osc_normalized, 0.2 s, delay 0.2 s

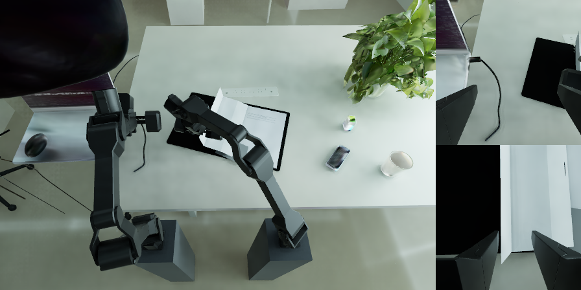R 385 59 106, 40 -19 -90, -31 -95 7, 35. L 319 267 276, 77 1 -64, 0 -100 -1, 86. Camera -191 2 876, 55 0 -83, -1 -100 -1

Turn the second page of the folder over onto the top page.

[-0.004, -0.004, 0.036, 0.000, 0.000, 0.000, -0.64, 0.000, 0.000, 0.000, 0.000, 0.000, 0.000, -1.00]
